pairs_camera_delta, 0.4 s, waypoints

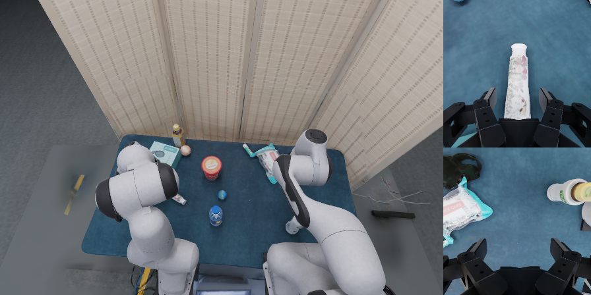R 298 134 1025, -1 52 85, -3 85 -52, 85. L -285 218 1242, 40 69 61, -55 71 -45, 58. Camera 1253, 1 -52 -85

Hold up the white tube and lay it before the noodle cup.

L: position x=-5 y=+4 z=+10 rotation rx=-0.9 ry=+2.4 rz=-0.6
